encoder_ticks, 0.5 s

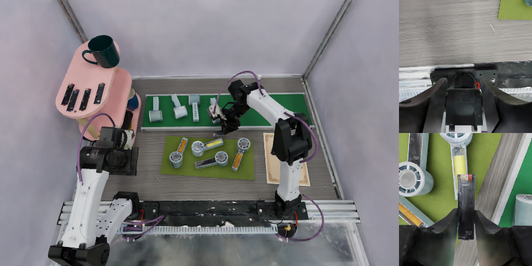R joints 23 116 97 -69 -38 -81, 330 -78 116, -21 58 -79, 96 28 -4, 22. L joints -4 46 58 -81 -1 -2, 116 298 185, 34 -2 -94, -5 -100 0, 46. Camera -166 16 966, 49 2 -87, 0 -100 -2
2309,3365,3154,1268,1618,1122,22,1999,2573,2703,1123,2042,2028,46

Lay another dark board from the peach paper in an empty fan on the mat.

2339,3375,3077,1376,1576,1109,8,1999,2573,2703,1123,2042,2028,46
